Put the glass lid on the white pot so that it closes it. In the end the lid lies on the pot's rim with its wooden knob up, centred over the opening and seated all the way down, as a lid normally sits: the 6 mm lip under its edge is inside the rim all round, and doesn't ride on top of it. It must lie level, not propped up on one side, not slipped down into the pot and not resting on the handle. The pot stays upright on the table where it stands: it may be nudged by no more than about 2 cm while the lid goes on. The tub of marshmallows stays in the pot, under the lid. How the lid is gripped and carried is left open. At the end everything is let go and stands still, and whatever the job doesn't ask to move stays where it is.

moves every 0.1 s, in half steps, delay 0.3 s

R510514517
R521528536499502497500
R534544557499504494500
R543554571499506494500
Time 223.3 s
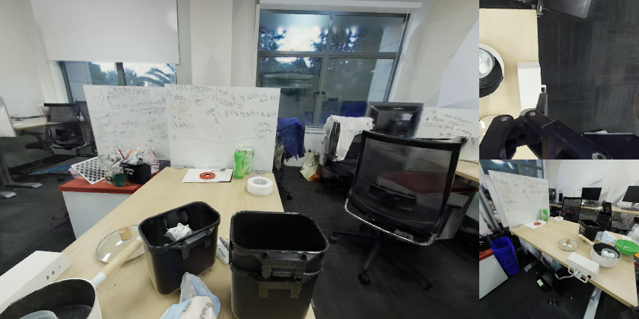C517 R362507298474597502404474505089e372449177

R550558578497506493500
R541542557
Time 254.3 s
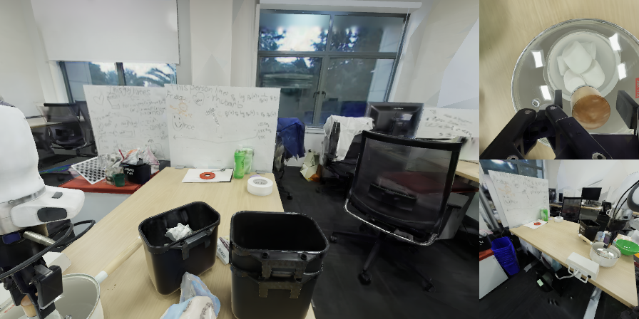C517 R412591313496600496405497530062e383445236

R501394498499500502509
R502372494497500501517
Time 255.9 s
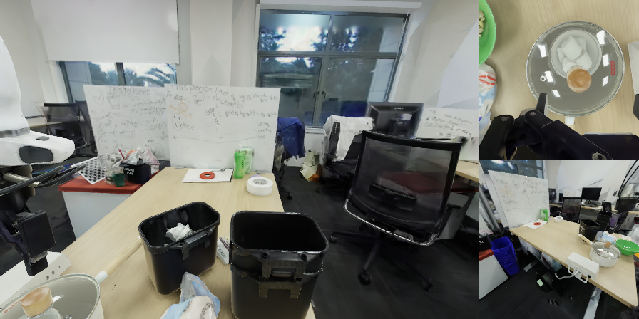C517 R413567313496600497405497530088e380441219

hold
hold
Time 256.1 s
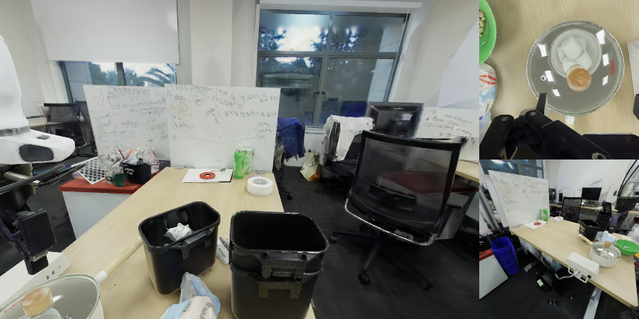C517 R413567314496600497405497531088e380441219

hold
hold
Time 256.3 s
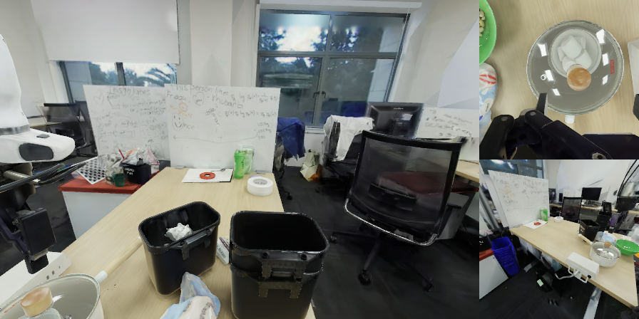C517 R413567314496600497405497531088e380441219

hold
hold
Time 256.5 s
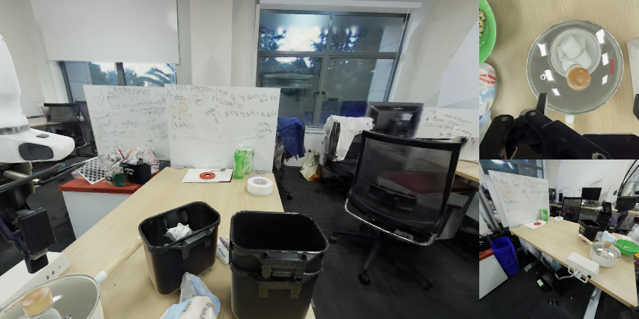C517 R413567314496600497405497530088e380441218

hold
hold
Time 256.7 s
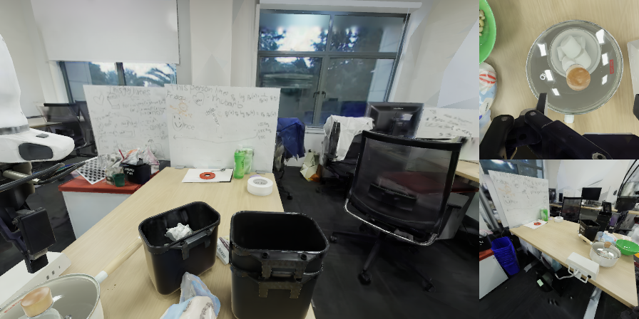C517 R413567314496600497405497530088e380441218

hold
hold
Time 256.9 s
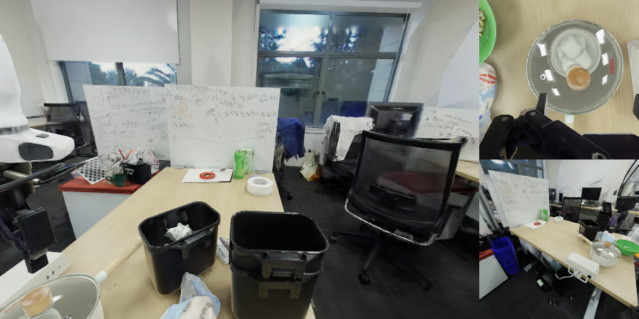C517 R413567314496600497405497530088e380441218

hold
hold
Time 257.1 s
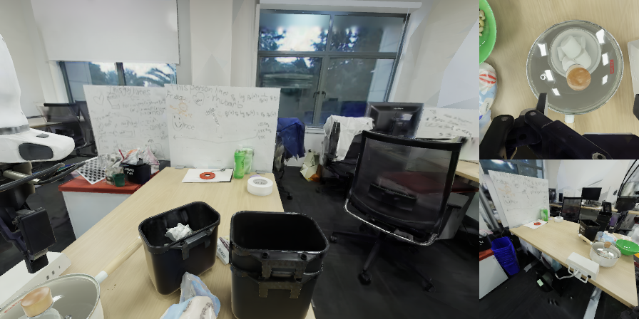C517 R413567314496600497405497530088e380441218

hold
hold
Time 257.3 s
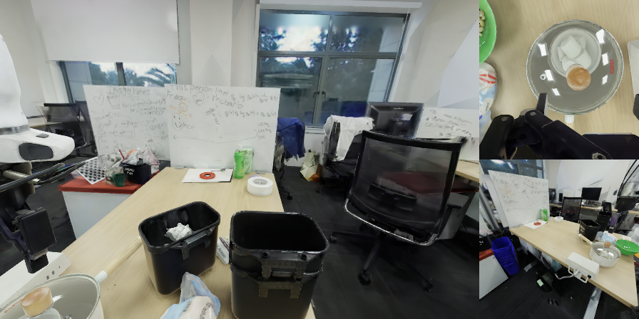C517 R413567314496600497405497530088e380441218

done
